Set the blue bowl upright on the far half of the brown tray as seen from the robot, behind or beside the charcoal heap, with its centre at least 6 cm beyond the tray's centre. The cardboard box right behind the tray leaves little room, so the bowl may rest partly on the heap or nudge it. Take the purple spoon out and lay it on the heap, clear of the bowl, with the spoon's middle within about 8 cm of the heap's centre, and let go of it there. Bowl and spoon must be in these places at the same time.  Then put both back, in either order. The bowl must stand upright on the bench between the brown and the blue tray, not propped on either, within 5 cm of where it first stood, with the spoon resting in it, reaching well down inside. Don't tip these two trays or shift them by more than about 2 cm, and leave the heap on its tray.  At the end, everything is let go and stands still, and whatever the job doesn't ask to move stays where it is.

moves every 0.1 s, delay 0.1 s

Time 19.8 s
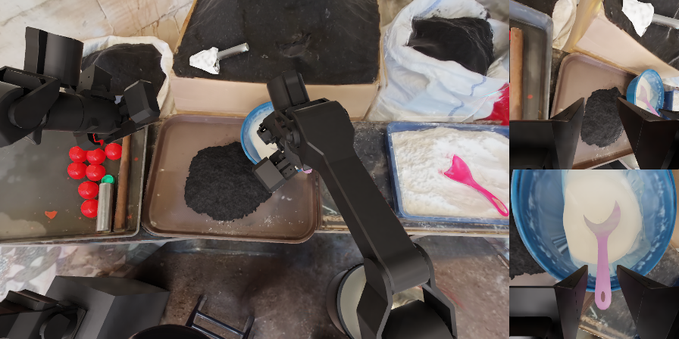C568 R522636314508595530579475557038 L447622326542581540586450511040

R528459473509512506512 L511502499
R542464470513517508508 L522505498
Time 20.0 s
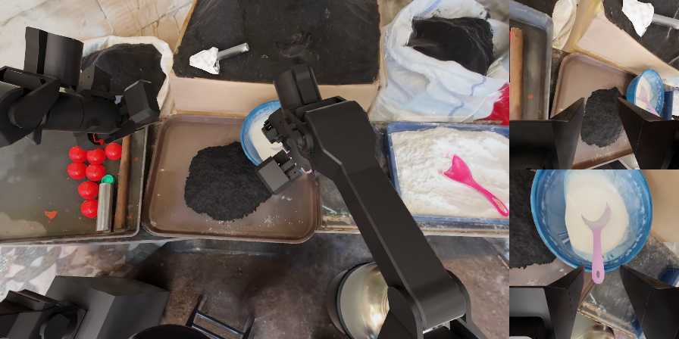C568 R526629310508594533582475552044 L447622326542581540586450510040

R548469468515519509513 L537509496
R547468468516518509508 L545512496
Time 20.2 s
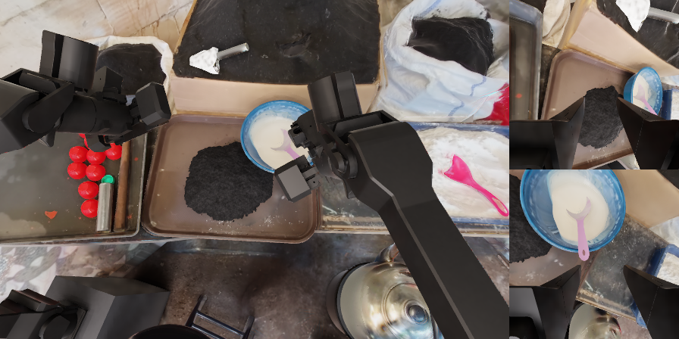C568 R535622305507591541589475538052 L453623325542581540586450510040

R547468468515518509513 L553514494
R547468468515518510507 L557514494500500501500
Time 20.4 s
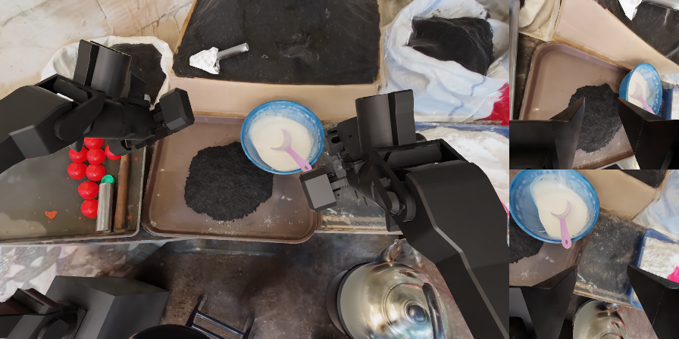C568 R544615298508586550594477524060 L463626324542581540586451510040

R548469468515518510513 L553513495
R548469468515518509508 L548512496
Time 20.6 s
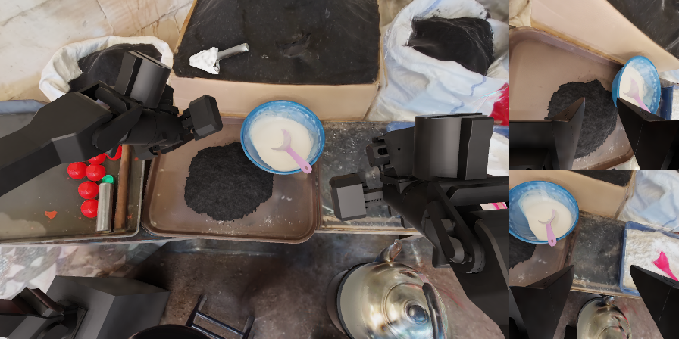C568 R554609292509581558598482509068 L474629323541582540587451510040

R546469468514518509513 L536509497
R545469469514518509507 L527507497
